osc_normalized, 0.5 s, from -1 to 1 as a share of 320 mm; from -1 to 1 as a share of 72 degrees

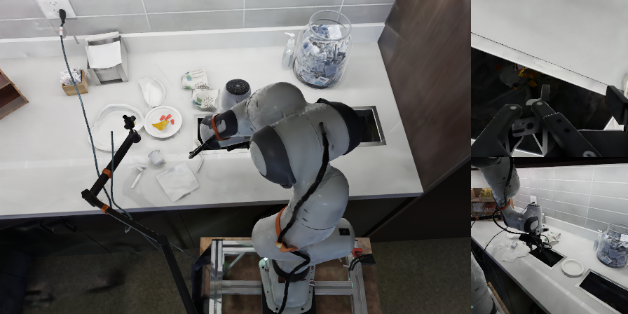R 416 201 82, 1 10 -100, -44 90 8, 61. Camera -231 168 1257, 45 0 -89, 1 -100 0

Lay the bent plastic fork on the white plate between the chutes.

[-0.048, 0.242, -0.038, -0.053, 0.001, 0.049, -0.39]
